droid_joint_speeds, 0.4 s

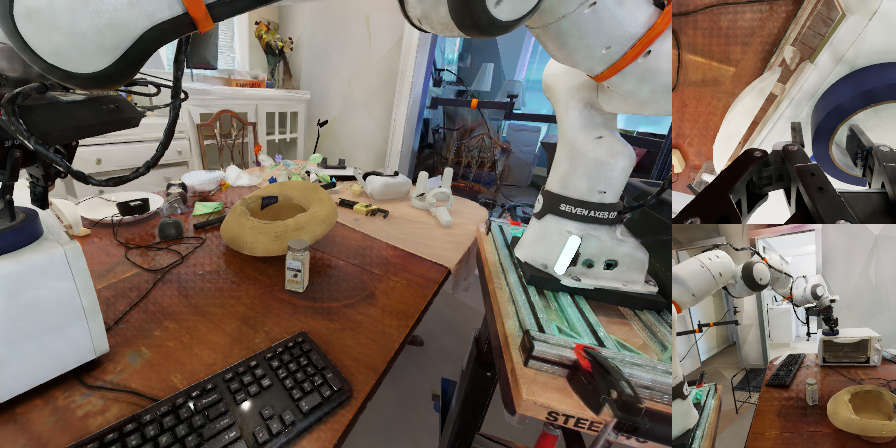R joints 35 62 -10 -51 -5 129 30, 766 399 235, 34 -4 -94, -6 100 -6, 38. Camera 264 665 421, 24 -88 -41, -95 -30 8

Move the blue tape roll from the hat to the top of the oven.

[0.00, 0.00, 0.00, 0.00, 0.00, 0.00, 0.00, 0.57]
